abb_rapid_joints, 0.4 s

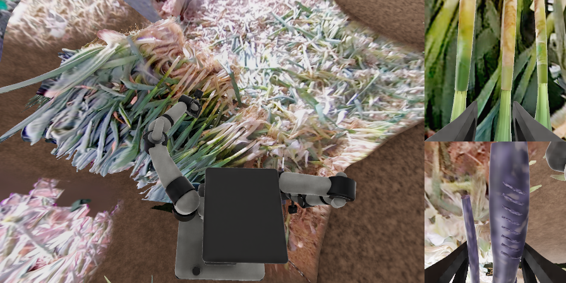R joints -3 131 -70 -140 -117 19 -7, 172 -351 299, 46 8 -88, -18 98 0, 47. L joints -86 30 -83 -68 97 48 9, 560 170 471, 43 -4 -90, -38 -91 -14, 33. Camera -199 39 1558, 46 1 -89, 3 -100 0
T_ROB_R: MoveAbsJ [-2.8,130.6,-69.8,-140.2,-116.9,19.2,-7.2], vmax, fine, tool0;
T_ROB_R: g_MoveTo 46.7;
T_ROB_L: MoveAbsJ [-86.4,30.4,-82.9,-67.8,97.0,48.2,8.8], vmax, fine, tool0;
T_ROB_L: g_MoveTo 33.2;

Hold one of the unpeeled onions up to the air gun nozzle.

T_ROB_R: g_MoveTo 2.2;
T_ROB_L: MoveAbsJ [-78.8,18.4,-80.0,-57.0,99.6,47.2,9.6], vmax, fine, tool0;
T_ROB_L: g_MoveTo 33.8;
